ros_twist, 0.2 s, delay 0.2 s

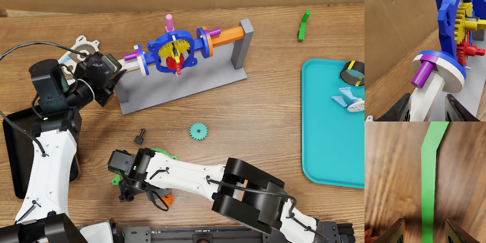R 152 133 13, -1 0 -100, 94 35 -1, 37. L 405 211 245, 73 -56 -38, -67 -68 -29, 31. Camera 30 42 908, 33 2 -94, -2 -100 -2

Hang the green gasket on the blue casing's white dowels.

right_twist: {linear: {x: 0.003, y: 0.001, z: 0.043}, angular: {x: 0.01, y: -0.02, z: 0.01}}
right_gripper: {position: 0.000}
left_twist: {linear: {x: 0.000, y: 0.000, z: 0.000}, angular: {x: 0.00, y: 0.00, z: 0.00}}
left_gripper: {position: 0.032}
